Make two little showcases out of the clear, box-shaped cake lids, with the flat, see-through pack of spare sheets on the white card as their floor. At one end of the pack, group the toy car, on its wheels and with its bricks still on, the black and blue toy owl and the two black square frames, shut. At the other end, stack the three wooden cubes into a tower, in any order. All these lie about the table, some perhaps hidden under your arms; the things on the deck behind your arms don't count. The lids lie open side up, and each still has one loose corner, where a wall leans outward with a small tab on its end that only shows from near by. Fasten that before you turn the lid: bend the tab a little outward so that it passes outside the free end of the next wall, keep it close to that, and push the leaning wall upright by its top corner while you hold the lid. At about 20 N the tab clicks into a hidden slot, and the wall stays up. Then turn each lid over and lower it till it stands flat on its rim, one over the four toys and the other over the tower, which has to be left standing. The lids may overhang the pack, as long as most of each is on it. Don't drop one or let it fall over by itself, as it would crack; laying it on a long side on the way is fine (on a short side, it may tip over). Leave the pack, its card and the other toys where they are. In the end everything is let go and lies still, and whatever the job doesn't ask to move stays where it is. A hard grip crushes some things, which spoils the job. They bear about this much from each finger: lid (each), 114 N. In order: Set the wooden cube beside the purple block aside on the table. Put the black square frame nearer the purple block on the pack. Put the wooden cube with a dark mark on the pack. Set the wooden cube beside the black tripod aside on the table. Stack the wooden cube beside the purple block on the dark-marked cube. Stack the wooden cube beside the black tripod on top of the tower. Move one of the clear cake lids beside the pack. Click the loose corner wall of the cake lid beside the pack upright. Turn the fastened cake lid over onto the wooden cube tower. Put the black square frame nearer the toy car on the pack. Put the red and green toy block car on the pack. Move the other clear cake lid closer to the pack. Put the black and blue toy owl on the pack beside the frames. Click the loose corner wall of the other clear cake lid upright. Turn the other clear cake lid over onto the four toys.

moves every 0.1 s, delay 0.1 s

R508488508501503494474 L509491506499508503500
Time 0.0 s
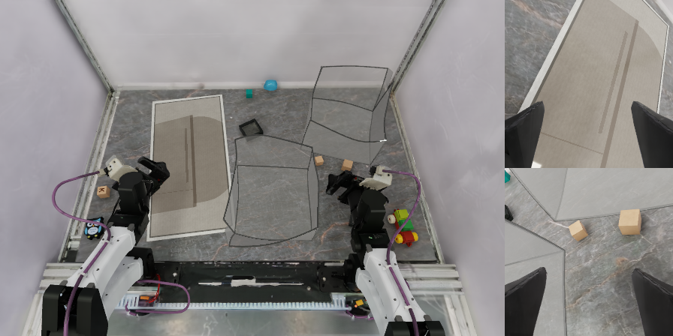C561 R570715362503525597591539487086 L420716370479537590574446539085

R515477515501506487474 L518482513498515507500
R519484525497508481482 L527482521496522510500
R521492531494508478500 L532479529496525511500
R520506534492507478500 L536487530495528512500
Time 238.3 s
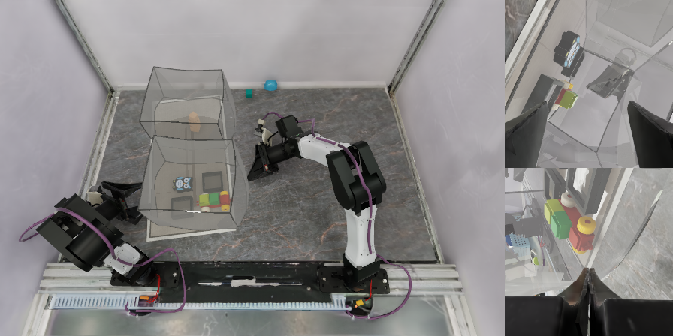C561 R495726368414549489545585528000 L416722352553536577496411545078

R473491483502491509500 L524501488494503485500
R473491484502491509500 L524501488494503485500
R482495488502493505500 L517502493496502490500
R491500493502496501500 L510503497497501495500
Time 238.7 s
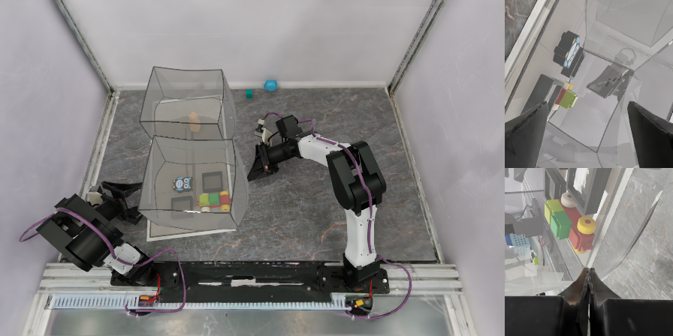C561 R495726368414549489545585528000 L416722352553536577496411545078

R495499501503499500500 L511503495497502496500
R499499508503502499500 L511503492498504497500
R503499506503504499500 L503499489497503496500
R508499503502506498500 L495496487496501494500
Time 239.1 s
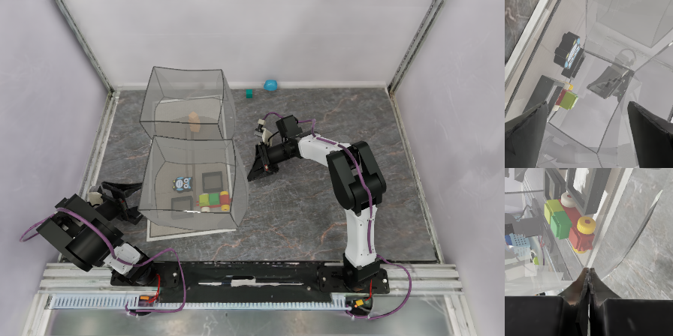C561 R495726368414549490545585528000 L416722352553536577496411545078

R511491499504503499500 L491485485498498498500
R514478500508500501500 L489473485503495504500
R520463507515497503500 L491462485508493511500
R526457508520495504500 L492455485510492515500
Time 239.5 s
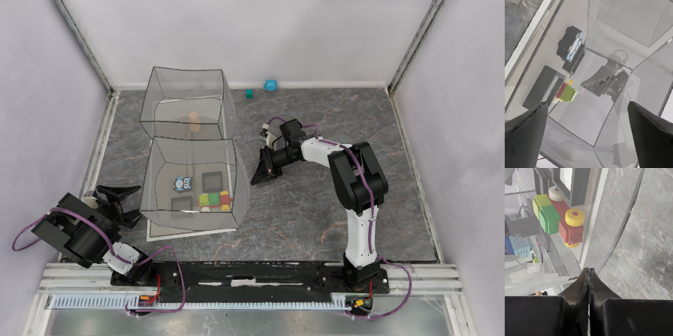C561 R499728367415552491548584524000 L413719348550538578495412547078

R526459508520494504500 L492455486510491516500
R524462508519493504500 L492457487509491515500
R513469505514493504500 L497470491506494508500
R505475502511494504500 L500481495503497502500
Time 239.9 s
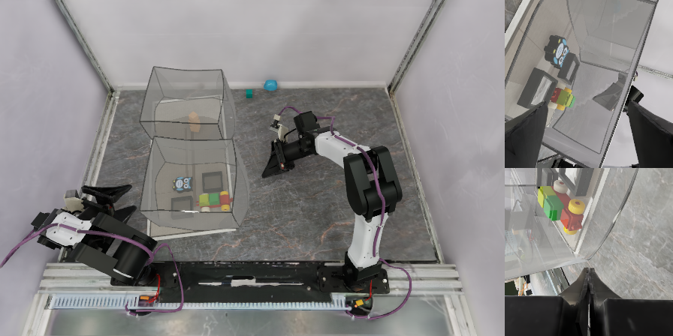C561 R509721370415553496548580538000 L409707344531538587510408537078

R499479499508495504500 L502489498
R496479499507496504500 L501492500502500497500
R496479501506497504500 L499492501
R495478502506497505500 L498492501
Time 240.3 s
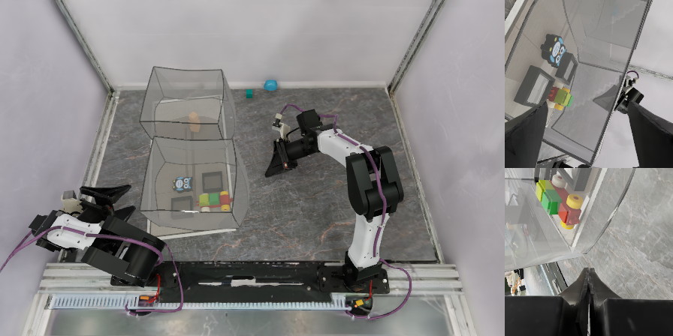C561 R510720369415553495547579540000 L410706343532538587509408537078

R495480503506498504500 L497492501
R496485502505499503500 L498493501
R497493500502499502500 L500495501
L501496501
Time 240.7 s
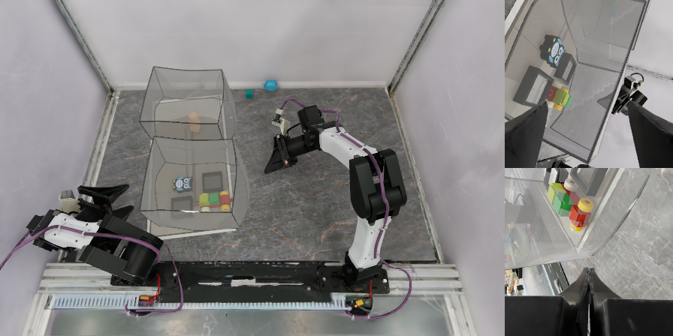C561 R509714369413550496543578545000 L410705343532538587509408537078

R499503500 L501497501
R499504501 L500498501
R500504501
R500504501
